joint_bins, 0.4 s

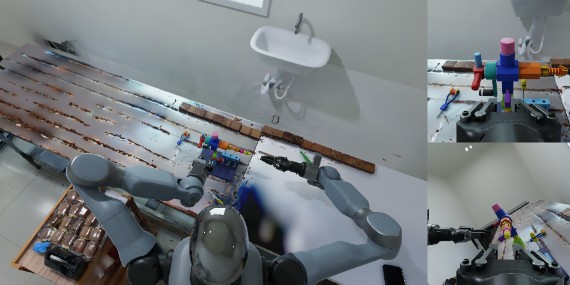R joints -142 -21 84 83 111 -2 -67, 508 -191 196, 24 97 -1, 81 -21 -55, 24. L joints 109 54 -79 -134 -135 -13 -59, 505 64 192, 83 -15 -53, -22 -97 -8, 25. Camera -125 12 1229, 56 2 -83, 7 -100 2

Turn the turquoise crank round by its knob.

129 132 127 128 126 127 125 62 137 123 133 128 140 117 137 63
